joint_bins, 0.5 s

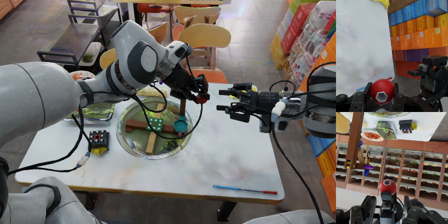R joints 14 -34 -31 -155 68 104 50, 384 -135 411, 18 97 -18, -98 16 -15, 59. L joints -39 -23 8 -137 -44 131 2, 399 -77 397, 5 -69 -73, -15 -72 67, 41. Camera -120 -2 952, 63 5 -78, 8 -100 0

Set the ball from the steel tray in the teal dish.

128 127 128 128 128 129 128 170 128 128 128 128 128 128 128 2
